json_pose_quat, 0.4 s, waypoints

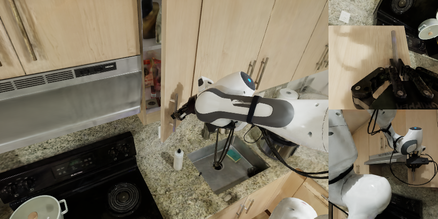R 524 107 733, 56 43 -70, -61 79 0, 13. Camera -85 388 1282, 74 -28 -61, -34 -94 1
{"arm": {"position": [0.524, 0.107, 0.733], "rotation": [0.365, -0.300, 0.873, 0.123], "gripper": 0.013}}

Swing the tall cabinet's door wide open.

{"arm": {"position": [0.478, 0.023, 0.732], "rotation": [0.358, -0.361, 0.847, 0.153], "gripper": 0.000}}
